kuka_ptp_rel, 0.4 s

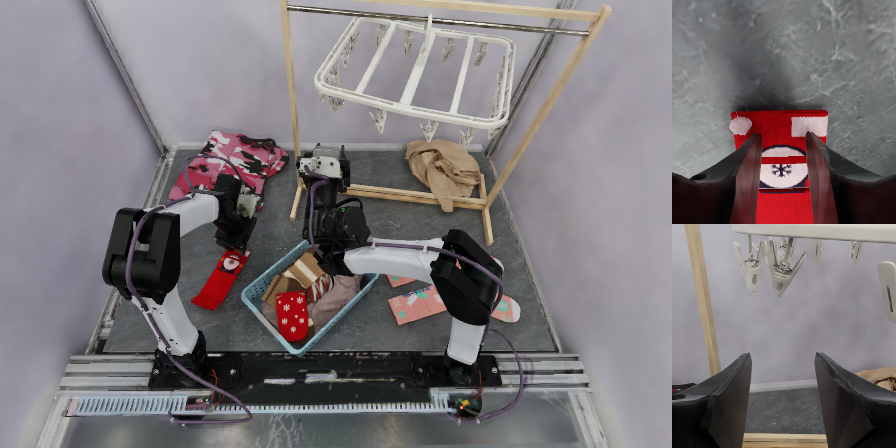R joints 61 104 71 82 58 -47, 348 -4 385, 91 -11 39, -13 -99 3, 45. L joints -8 102 62 -35 2 11, 328 253 22, 25 -8 -97, -34 -94 -1, 30. Camera -193 1 891, 57 -2 -82, -1 -100 2

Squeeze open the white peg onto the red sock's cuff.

R: GRIP(46.3)
L: PTP_REL {A1 -0.03, A2 -0.19, A3 -0.20, A4 0.22, A5 -0.21, A6 -0.10}
L: GRIP(20.1)
